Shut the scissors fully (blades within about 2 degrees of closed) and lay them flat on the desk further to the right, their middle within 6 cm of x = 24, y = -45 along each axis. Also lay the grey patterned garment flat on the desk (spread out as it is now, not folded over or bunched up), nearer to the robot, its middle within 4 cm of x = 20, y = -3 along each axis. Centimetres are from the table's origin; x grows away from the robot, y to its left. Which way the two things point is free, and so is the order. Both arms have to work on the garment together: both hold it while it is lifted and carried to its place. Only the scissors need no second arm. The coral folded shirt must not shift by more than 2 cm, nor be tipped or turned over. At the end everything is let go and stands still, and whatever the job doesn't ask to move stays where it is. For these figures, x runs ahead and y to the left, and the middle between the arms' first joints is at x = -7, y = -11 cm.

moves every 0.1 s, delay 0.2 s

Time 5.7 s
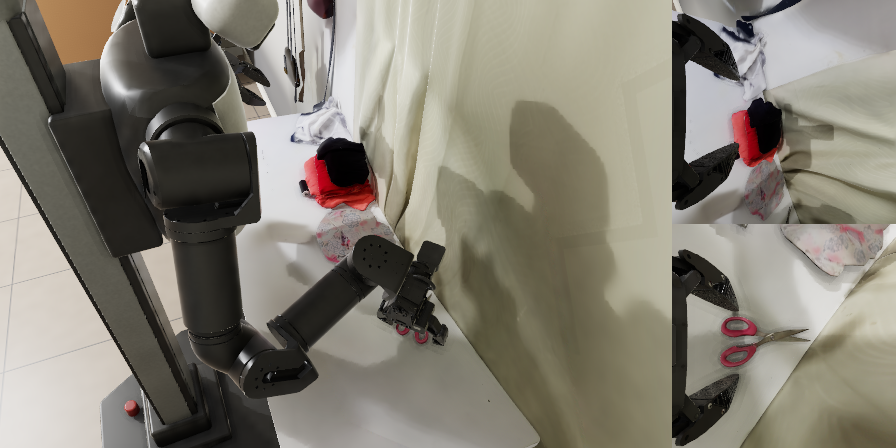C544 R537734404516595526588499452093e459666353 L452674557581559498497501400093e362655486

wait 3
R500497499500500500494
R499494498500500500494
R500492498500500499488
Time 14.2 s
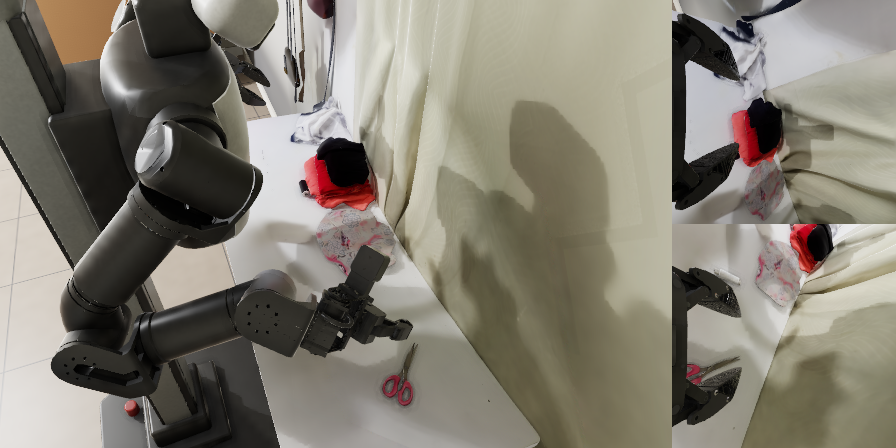C544 R522697394548568556576499435077e407652353 L452674557581559498497501400093e362655486

hold
R501500501e500500500
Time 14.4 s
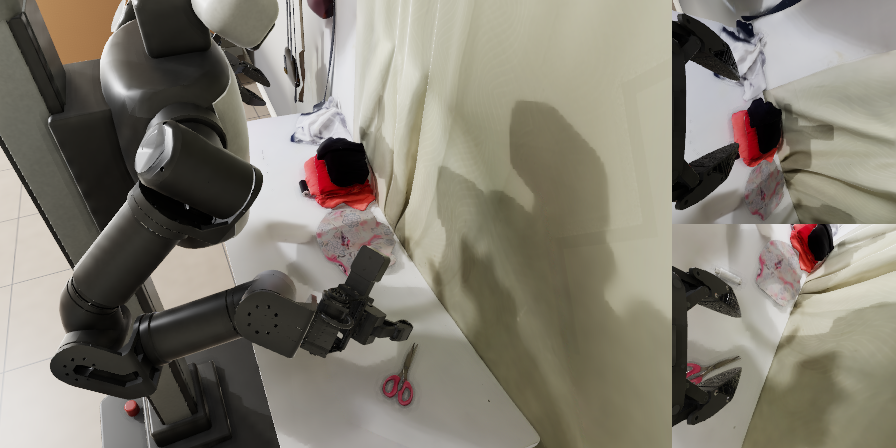C544 R522697394548568555576499435077e407652353 L452674557581559498497501400093e362655486

R504500504501501500500e502502500
R509500509503503499500e504503501
R512501515505504499500e507505502
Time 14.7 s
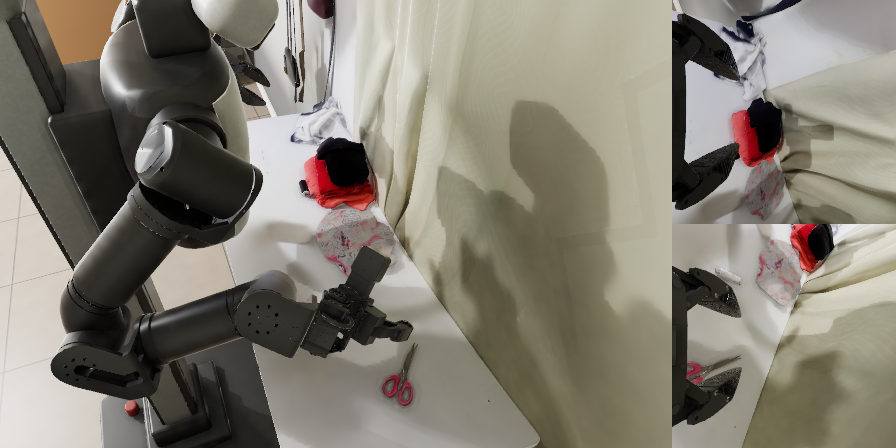C544 R522698394549568555576499435077e407652353 L452674557581559498497501400093e362655486

R515502519506504499500e510507502
R518502523507505499500e513509502
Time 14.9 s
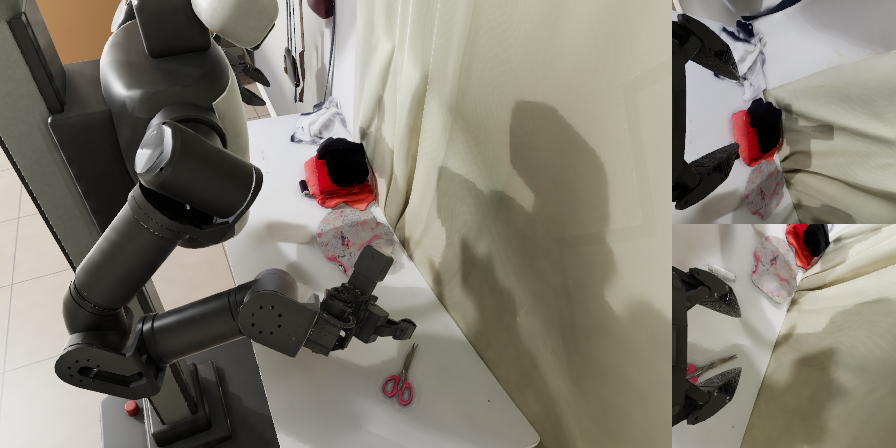C544 R524698396551566555574500433077e408653353 L452674557581559498497501400093e362655486

R520503526508506500500e515511503
R520504530509506501500e517512504
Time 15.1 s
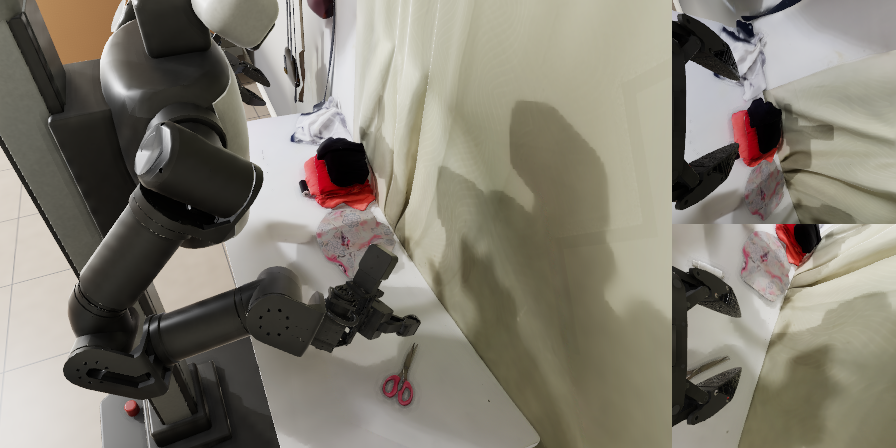C544 R528698399554563556571502430077e410654353 L452674557581559498497501400093e362655486

R520505532509507501500e519512505
R519507534508507502500e520512505
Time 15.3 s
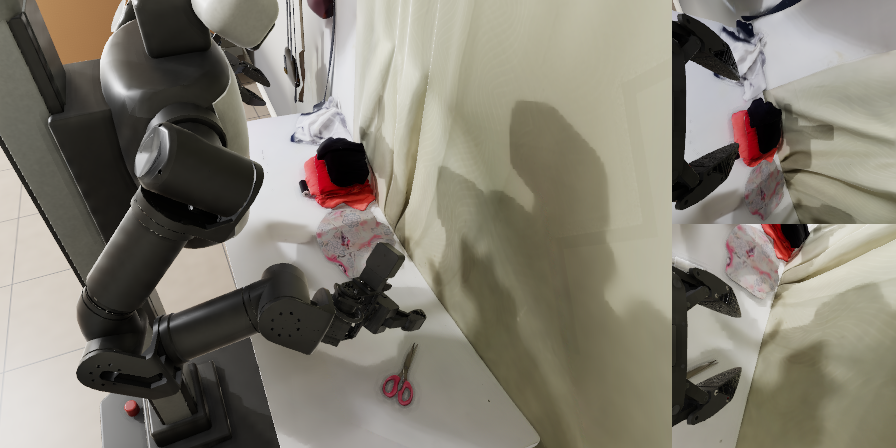C544 R532699404556560557568506426077e413656354 L452674557581559498497501400093e362655486

R516509536507506504500e523512505
R513510538506506505500e525512505
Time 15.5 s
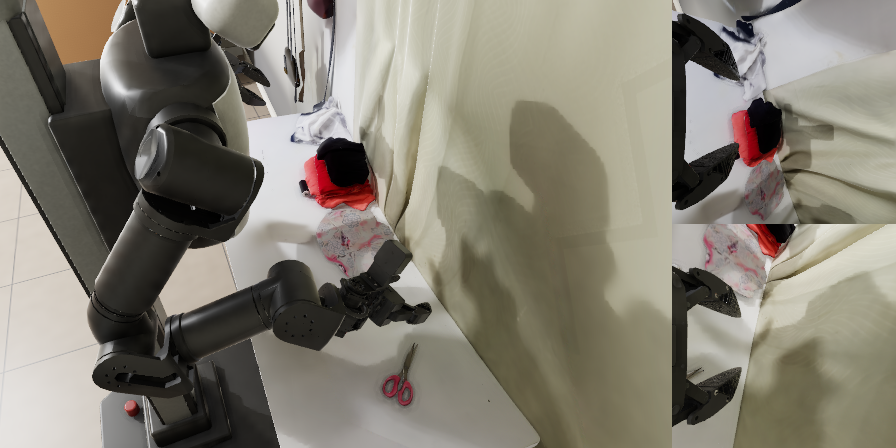C544 R537700410559557557563511423077e417659355 L452674557581559498497501400093e362655486

R510512539505506506500e526512506
R505514540503504507500e527511507
